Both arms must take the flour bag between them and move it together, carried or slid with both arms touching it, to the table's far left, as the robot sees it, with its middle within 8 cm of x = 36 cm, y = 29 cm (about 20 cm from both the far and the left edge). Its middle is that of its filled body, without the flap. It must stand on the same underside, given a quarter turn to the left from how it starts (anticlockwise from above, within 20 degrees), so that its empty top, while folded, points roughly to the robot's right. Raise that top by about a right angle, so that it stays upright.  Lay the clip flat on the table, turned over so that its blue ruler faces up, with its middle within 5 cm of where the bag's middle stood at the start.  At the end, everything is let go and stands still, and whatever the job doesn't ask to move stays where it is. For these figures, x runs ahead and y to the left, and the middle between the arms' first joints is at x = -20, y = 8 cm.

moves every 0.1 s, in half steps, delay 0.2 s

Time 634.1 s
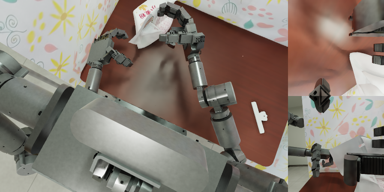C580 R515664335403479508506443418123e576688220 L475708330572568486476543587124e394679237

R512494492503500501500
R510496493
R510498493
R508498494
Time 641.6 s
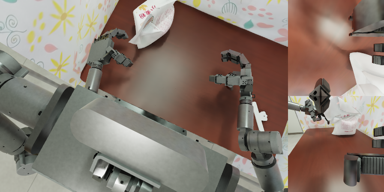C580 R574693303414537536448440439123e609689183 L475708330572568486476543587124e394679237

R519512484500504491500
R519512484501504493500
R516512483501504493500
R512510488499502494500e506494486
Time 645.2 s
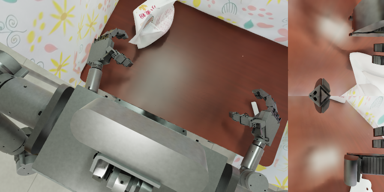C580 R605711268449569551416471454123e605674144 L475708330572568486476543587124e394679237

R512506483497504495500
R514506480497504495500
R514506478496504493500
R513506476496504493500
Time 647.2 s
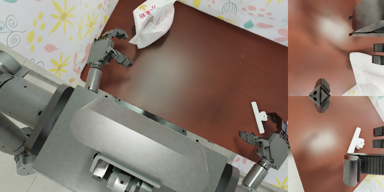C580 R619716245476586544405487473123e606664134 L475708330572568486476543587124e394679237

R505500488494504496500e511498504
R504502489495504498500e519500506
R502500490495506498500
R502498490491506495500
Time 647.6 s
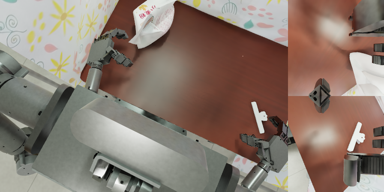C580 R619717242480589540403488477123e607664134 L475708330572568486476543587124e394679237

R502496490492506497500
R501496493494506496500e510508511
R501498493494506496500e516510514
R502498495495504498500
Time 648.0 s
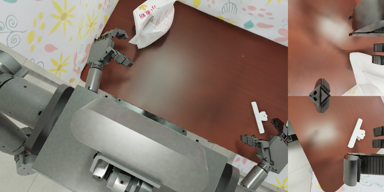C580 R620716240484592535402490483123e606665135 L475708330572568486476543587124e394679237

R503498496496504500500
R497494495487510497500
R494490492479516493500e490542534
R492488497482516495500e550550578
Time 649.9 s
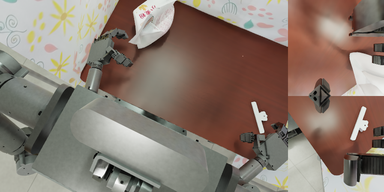C580 R619715238493598519400494498123e605676145 L475708330572568486476543587124e394679237

R500504500e461498479
R499506498
R500506500
R498506501e479498490
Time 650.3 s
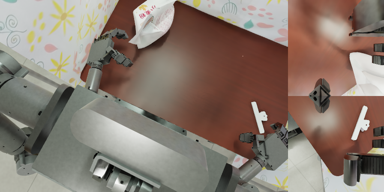C580 R619716238493598519400494498123e600676143 L475708330572568486476543587124e394679237

R500504500e474498488
R499504498
R499506498
R500506500
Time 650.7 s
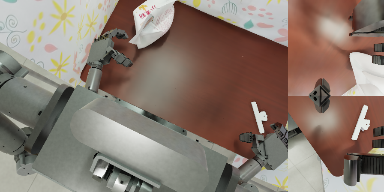C580 R619717238493598519400494498123e598676141 L475708330572568486476543587124e394679237

R500504500
R500504500e484498495
R500506500e483498493
R497506499
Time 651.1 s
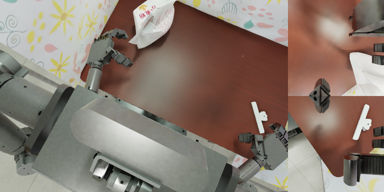C580 R619717238493598519400494498123e597676141 L475708330572568486476543587124e394679237

R500506500
R500506500
R500504500
R500504500
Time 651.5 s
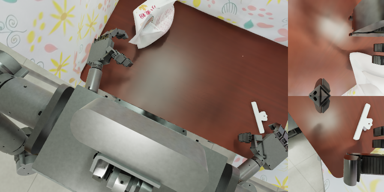C580 R618719238493598519400493498123e595676141 L475708330572568486476543587124e394679237

R500506500
R500506500
R499504498
R500504500
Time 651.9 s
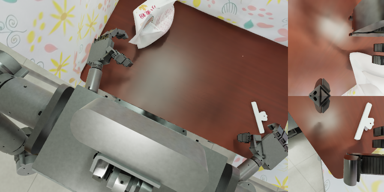C580 R618720238493598519400493497123e596676141 L475708330572568486476543587124e394679237

R500506500
R500506500
R500504500
R500504500e492500497
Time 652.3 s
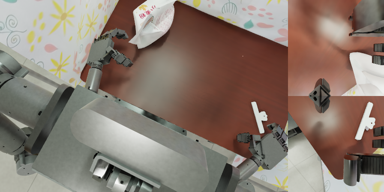C580 R618721238493598519400493497123e595676141 L475708330572568486476543587124e394679237

R499506498e492500497
R500506500
R500506500
R500504500501500502500
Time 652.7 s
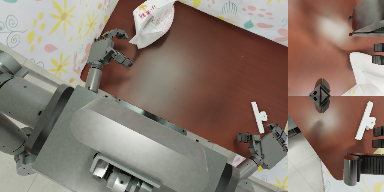C580 R618722238493598519400494498123e595676141 L475708330572568486476543587124e394679237

R500504500
R500506500
R499506498
R499504498
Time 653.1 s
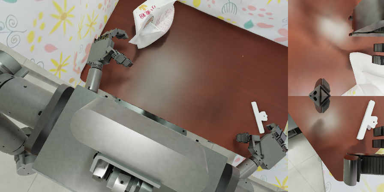C580 R618723238492598519400493498123e595676141 L475708330572568486476543587124e394679237

R500504500
R500504500
R500504500
R500506500
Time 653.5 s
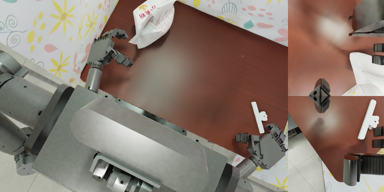C580 R618724237492598519400493498123e595676141 L475708330572568486476543587124e394679237

R500506500
R500504500
R500504500
R500506500
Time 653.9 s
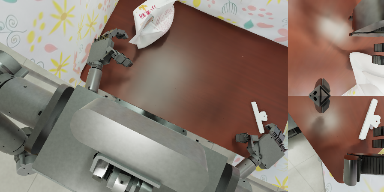C580 R618725238492598519400493498123e595676141 L475708330572568486476543587124e394679237

R500506500
R500504500
R500504500
R500506500
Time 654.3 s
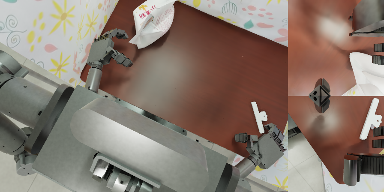C580 R618726238492598519400493497123e595676141 L475708330572568486476543587124e394679237

R500504500
R500504500
R500504500
R500506500
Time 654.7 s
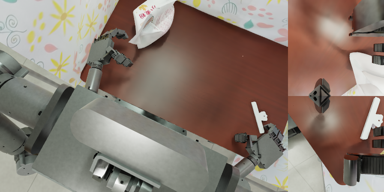C580 R618727238492598519400493497123e595676141 L475708330572568486476543587124e394679237

R500506500
R500504500
R500504500
R500506500
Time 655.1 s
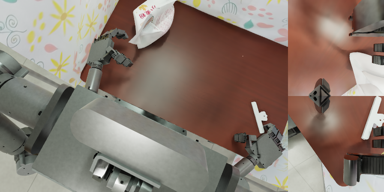C580 R618728238492598519400493497123e595676142 L475708330572568486476543587124e394679237

R500506500
R500504500
R502504499
R502506499
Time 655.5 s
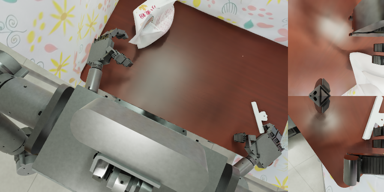C580 R618728238492598519400493497123e595677142 L475708330572568486476543587124e394679237

R500504500
R500504500
R500506500
R500500500
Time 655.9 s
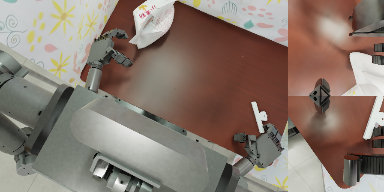C580 R618729238492598520400493498123e596677142 L475708330572568486476543587124e394679237

R500500500
hold
hold
R488500499
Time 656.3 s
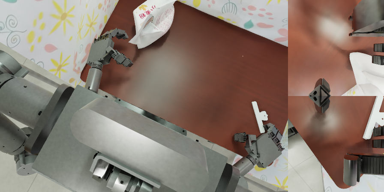C580 R619729238493598520400493498123e595677142 L475708330572568486476543587124e394679237

R475500499500498500500
R479500499
R482500500
R477500498500498500500
R473500500
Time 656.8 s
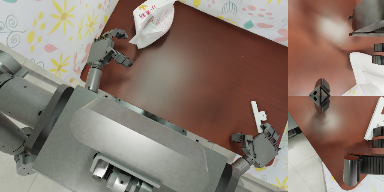C580 R614729238493598520400493497123e593677142 L475708330572568486476543587124e394679237

R484500499
R483500502500498500500
R476500505
R473500504499496498500e467500496
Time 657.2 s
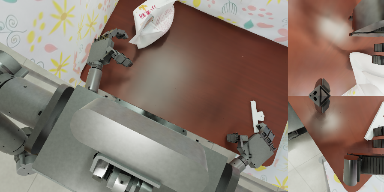C580 R610729238492598520400493496123e589678142 L475708330572568486476543587124e394679237

R478500504e468498494
R478502504
R474500506501498502500
R473500509
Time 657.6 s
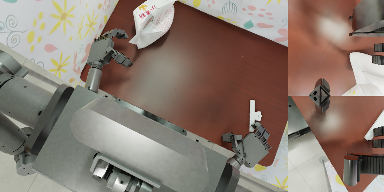C580 R604729239493598519400494494123e584678141 L475708330572568486476543587124e394679237

R473500509500496500500
R487500504e472494494
R486500507e465496497
R479500512
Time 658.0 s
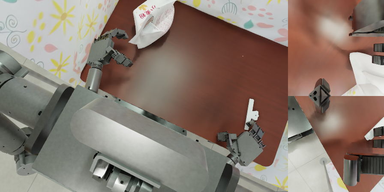C580 R599729240492598519401493491123e580679142 L475708330572568486476543587124e394679237

R477500516500498500500
R476500514500496500500
R487500509e475496499
R487502511e470496499
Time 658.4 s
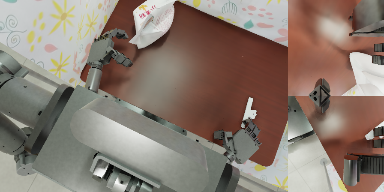C580 R595729242492598518401494490123e574679143 L475708330572568486476543587124e394679237

R480502514500498500500
R479500517
R481500516500496500500
R483500520e471498505
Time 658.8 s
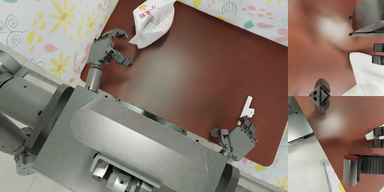C580 R591730245492598518401494489123e570679144 L475708330572568486476543587124e394679237

R484500521e464498509
R484500521500496500500
R489500514
R488494512
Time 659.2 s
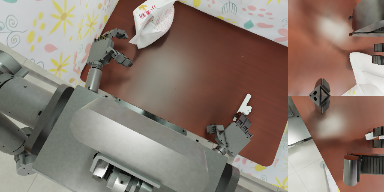C580 R587730249491598518401494486123e565680146 L475708330572568486476543587124e394679237

R487490515501496502500e476494501
R492494511e478490495
R500484496500496500491
R505468488500494500491
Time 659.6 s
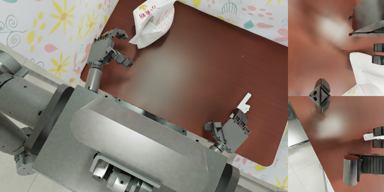C580 R585728252490598518402493483123e563679146 L475708330572568486476543587124e394679237

R505464491500494500478
R505466496500494500475
R505470496500494500489
R505474496500496500483e495486485
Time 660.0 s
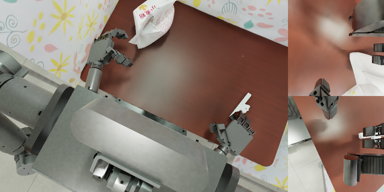C580 R587721251489598518402493480083e563677143 L475708330572568486476543587124e394679237

R502486499500498500507e489490492
hold
hold
hold
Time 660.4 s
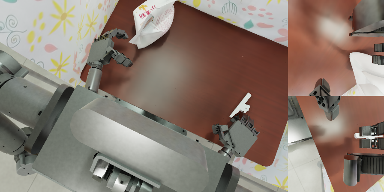C580 R587718250489598517403493478064e564675140 L475708330572568486476543587124e394679237

hold
R504504505502498499500e512504501
R515514517505488496500e546514502
R535524534509478491500e588522508
R562530545509474487500e620522517
R588524553508474485500e636516527
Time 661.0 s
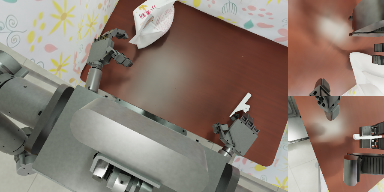C580 R590721254490597520405497470064e574677142 L475708330572568486476543587124e394679237

R610510555508476485500e640502531
R620494555507482483500e627492536
R605484546506488486500e598486532
R569484531505492491500e562488521
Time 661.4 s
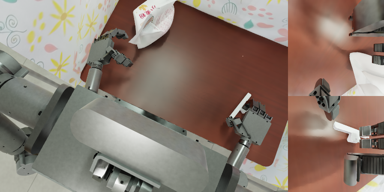C580 R612723265497597526412510454064e598679147 L475708330572568486476543587124e394679237

R528492511e524494508
R505498502
hold
hold
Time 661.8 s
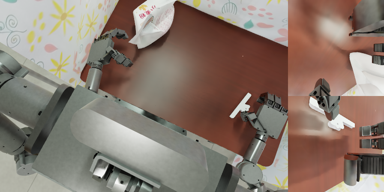C580 R622720270501596528414514452064e609677150 L475708330572568486476543587124e394679237

hold
R500502500
R500504500
R500506500
R499506498
R499504498
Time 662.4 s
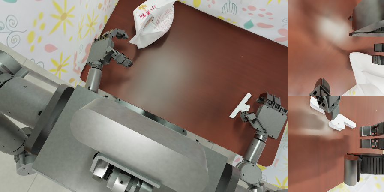C580 R621722269500596527414514451064e609677150 L475708330572568486476543587124e394679237

R498504501
R498504501
R500504500
R499504498
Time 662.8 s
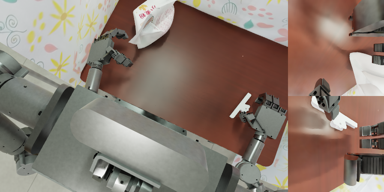C580 R621723269500596527414514451064e609677150 L475708330572568486476543587124e394679237

R499504498
R500506500500502500500
R500506500
R497504499
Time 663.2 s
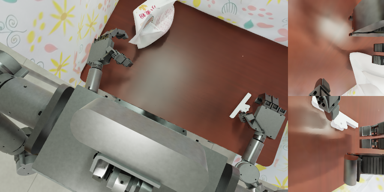C580 R621724269500596527414514451064e608677150 L475708330572568486476543587124e394679237

R497504499
R500504500
R500504500
R499504498
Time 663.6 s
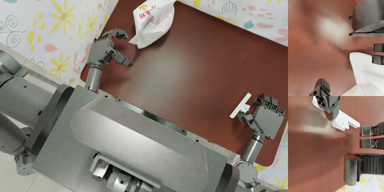C580 R621725269501596527414514452064e608678151 L475708330572568486476543587124e394679237

R500504500
R500506500
hold
hold
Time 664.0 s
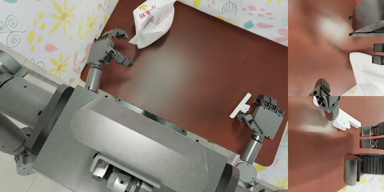C580 R620726269501596527414514452064e607678151 L475708330572568486476543587124e394679237

R500502500
R500506500
R500506500
R500504500
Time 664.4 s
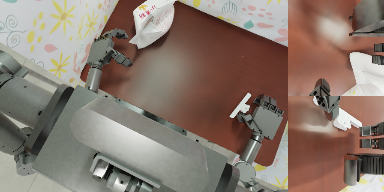C580 R620726268501596527414514452064e607678151 L475708330572568486476543587124e394679237

R500504500
R500506500
R500506500
R500504500
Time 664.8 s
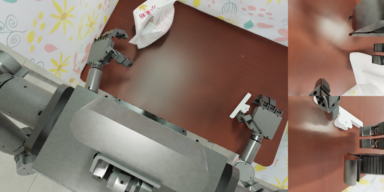C580 R620727268501596527414514452064e607679151 L475708330572568486476543587124e394679237

R500504500
R500506500
R500506500
R500504500
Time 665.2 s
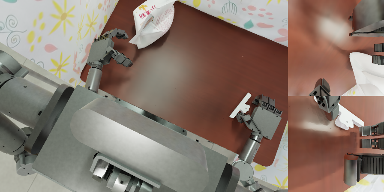C580 R620728268501596527414514452064e607679152 L475708330572568486476543587124e394679237

R500504500
R500504500
R500504500
R500506500
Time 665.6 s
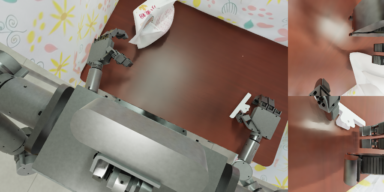C580 R621729268501596527414514452064e607679152 L475708330572568486476543587124e394679237

R500506500
R500504500
R500504500
R500506500
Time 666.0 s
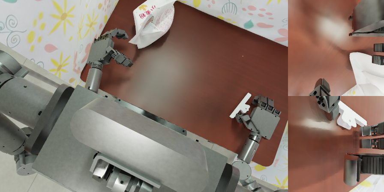C580 R621730268501596527414514452064e607679152 L475708330572568486476543587124e394679237

R500504500
R500500500
hold
R499500498
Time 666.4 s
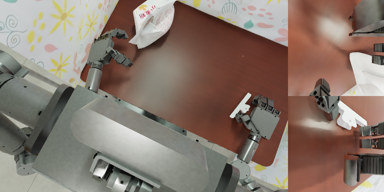C580 R620730269500596528413514452064e606679152 L475708330572568486476543587124e394679237

R499498498
hold
R492502506501500502488
R484504512501500502488
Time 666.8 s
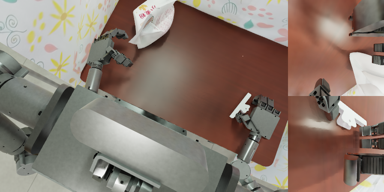C580 R621730269501596528413514452064e606680153 L475708330572568486476543587124e394679237

R489504510500500500492
R497504504500500500489
R500504500500500500496
R500502500500500500493
